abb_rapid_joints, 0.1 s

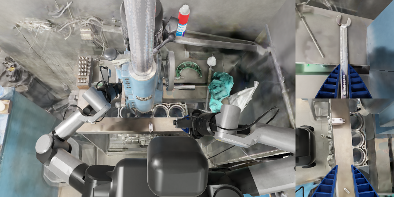R joints 57 -120 -88 -147 72 -55 74, 263 -124 114, 24 38 -89, 97 -6 23, 28. L joints -40 62 -29 -113 -133 -67 -148, 515 213 12, 65 -18 -73, 5 -96 27, 16. Camera 27 48 1048, 36 -1 -93, 0 -100 0
T_ROB_R: MoveAbsJ [57.4,-120.3,-87.7,-146.9,71.8,-54.9,74.2], vmax, fine, tool0;
T_ROB_R: g_MoveTo 28.2;
T_ROB_L: MoveAbsJ [-40.2,62.2,-29.1,-113.1,-133.3,-66.7,-148.1], vmax, fine, tool0;
T_ROB_L: g_MoveTo 15.7;

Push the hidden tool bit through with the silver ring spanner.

T_ROB_R: g_MoveTo 27.5;
T_ROB_L: MoveAbsJ [-40.3,63.1,-28.5,-114.0,-132.3,-67.4,-148.3], vmax, fine, tool0;
T_ROB_L: g_MoveTo 0.0;
